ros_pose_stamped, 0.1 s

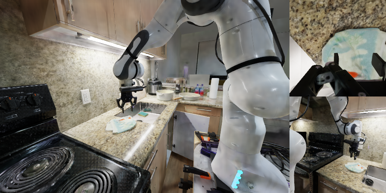R 561 -105 130, -1 3 -100, 60 80 2, 58. Camera 164 442 392, 42 -88 -24, -90 -43 -2
pose: {position: {x: 0.5613, y: -0.1053, z: 0.1296}, orientation: {x: -0.315, y: -0.949, z: -0.014, w: 0.012}}
gripper: {position: 0.0579}

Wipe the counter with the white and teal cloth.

pose: {position: {x: 0.6013, y: -0.1120, z: 0.0981}, orientation: {x: -0.337, y: -0.941, z: -0.002, w: 0.004}}
gripper: {position: 0.0582}
